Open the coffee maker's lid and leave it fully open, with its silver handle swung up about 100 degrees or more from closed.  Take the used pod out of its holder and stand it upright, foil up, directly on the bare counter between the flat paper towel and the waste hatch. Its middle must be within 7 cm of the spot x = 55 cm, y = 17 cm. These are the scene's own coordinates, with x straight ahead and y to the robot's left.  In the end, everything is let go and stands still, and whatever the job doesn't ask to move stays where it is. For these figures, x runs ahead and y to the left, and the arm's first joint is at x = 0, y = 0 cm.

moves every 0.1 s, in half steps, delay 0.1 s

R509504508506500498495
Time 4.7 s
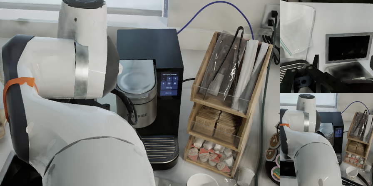C541 R462658389484599505402483512084e496594268

R519506513510498497495
R545516533525498493481
R570524548540496488484
R603532563556494483466
R621538569563492479475
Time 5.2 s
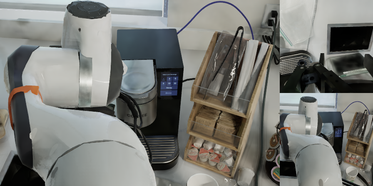C541 R470662400487596525402485508056e497594265

R631540569569490477461
R634542569571490476470
R623538559566492477463
R611536554561492476472
R583526535546492480475
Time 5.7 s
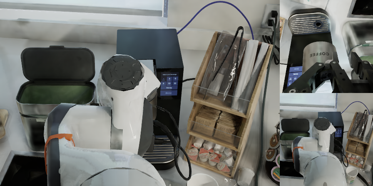C541 R490669413495580560400493501017e498594262

R558518527533494483484
R532508517518494490493
R514500511509496492500
R506496508505496493500
R502494506503496495500
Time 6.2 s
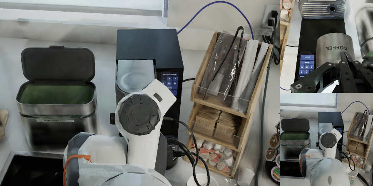C541 R497671416498572570400498500000e499594263

R503496503502496496500
R503498503
R503498503
hold
hold
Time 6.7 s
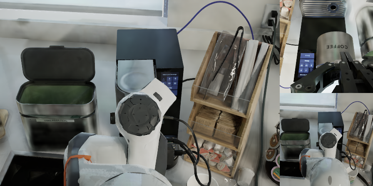C541 R498671416499571570400500498000e499594264

hold
hold
hold
hold
R500504516
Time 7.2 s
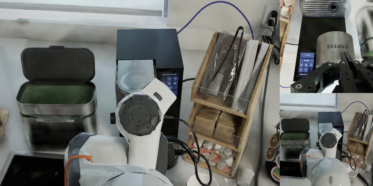C541 R498671417499571570400500498000e499594265

R502506527
R502512550
R503514567
R504514577
R503510580
R502490563
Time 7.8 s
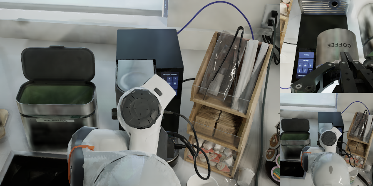C541 R498674426499571570400500498000e499594272

R501468546
R498440530
R500424518
R501414517
R499402524
